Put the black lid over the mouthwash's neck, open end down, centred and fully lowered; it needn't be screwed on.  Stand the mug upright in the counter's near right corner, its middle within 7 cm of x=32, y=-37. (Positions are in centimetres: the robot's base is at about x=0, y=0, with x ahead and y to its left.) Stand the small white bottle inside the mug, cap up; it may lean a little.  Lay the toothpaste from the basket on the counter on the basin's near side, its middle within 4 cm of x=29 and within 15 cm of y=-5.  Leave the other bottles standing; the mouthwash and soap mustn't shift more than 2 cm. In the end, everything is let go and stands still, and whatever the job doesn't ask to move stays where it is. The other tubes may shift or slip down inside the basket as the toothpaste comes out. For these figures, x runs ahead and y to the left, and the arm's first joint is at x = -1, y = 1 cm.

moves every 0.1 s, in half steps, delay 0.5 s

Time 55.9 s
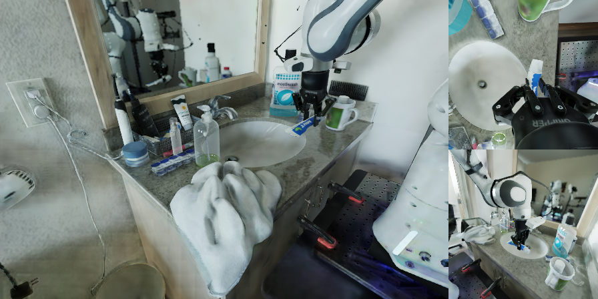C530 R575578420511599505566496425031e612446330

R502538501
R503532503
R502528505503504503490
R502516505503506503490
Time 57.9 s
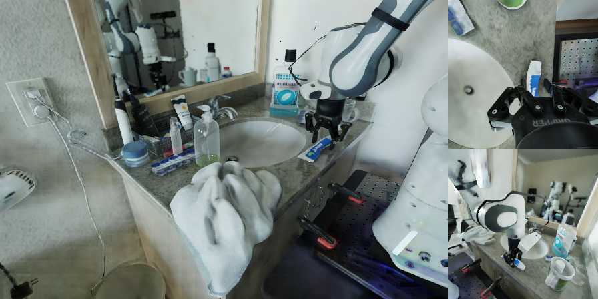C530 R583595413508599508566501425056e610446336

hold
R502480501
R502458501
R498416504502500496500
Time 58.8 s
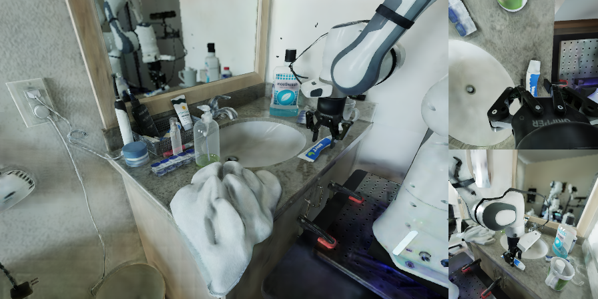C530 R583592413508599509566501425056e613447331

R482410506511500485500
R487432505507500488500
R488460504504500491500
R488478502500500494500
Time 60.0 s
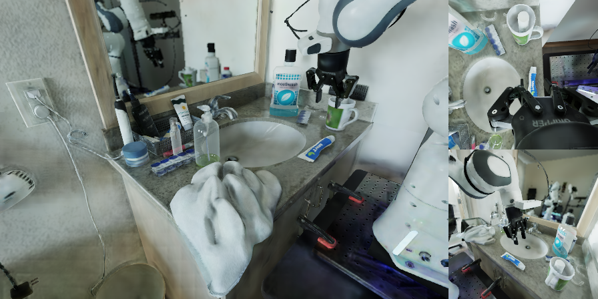C530 R581560417520595524566504425056e623453305

R497506501
R498504499
hold
hold
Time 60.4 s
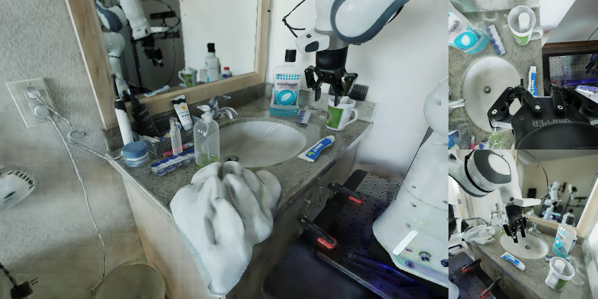C530 R580558417522595523566503425056e623453305

hold
hold
hold
hold
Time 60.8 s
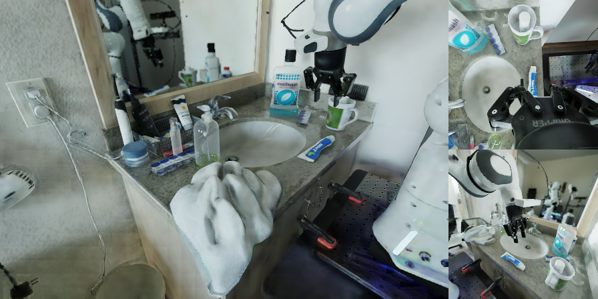C530 R580559417522595523566502425056e622452307

hold
hold
hold
hold
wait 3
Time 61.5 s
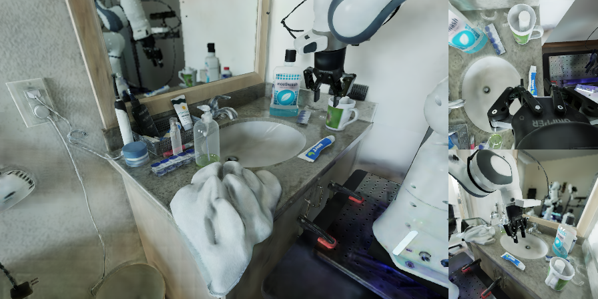C530 R580559417522595522566502425056e622452307

hold
hold
hold
hold
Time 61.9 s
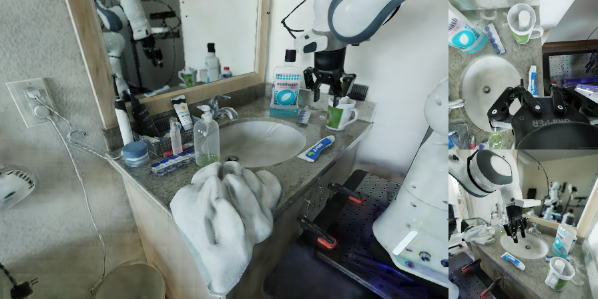C530 R580559417522595522566502425056e622452307

done
